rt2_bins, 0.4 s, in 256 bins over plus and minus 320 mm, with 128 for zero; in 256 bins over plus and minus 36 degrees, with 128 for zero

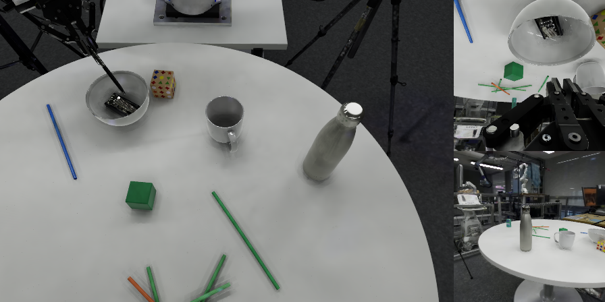R 378 -204 179, 56 46 -69, -64 77 0, 11. Camera 904 100 688, -47 1 -88, 0 100 1

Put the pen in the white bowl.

0 127 126 127 130 126 130 255
